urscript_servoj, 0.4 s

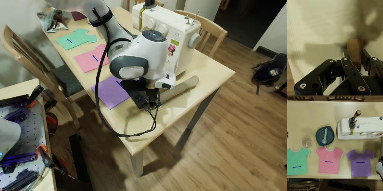R joints -7 35 -5 -119 7 154 -20, 561 -128 16, 0 0 -100, -6 100 0, 25. Camera 351 -428 552, 32 53 -78, 86 -50 1
servoj([-0.1244, 0.6134, -0.0879, -2.0830, 0.1243, 2.6926, -0.3568])
rq_move(181)

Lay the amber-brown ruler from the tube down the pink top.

servoj([-0.1350, 0.4950, -0.0945, -2.2595, 0.1275, 2.7495, -0.3855])
rq_move(254)
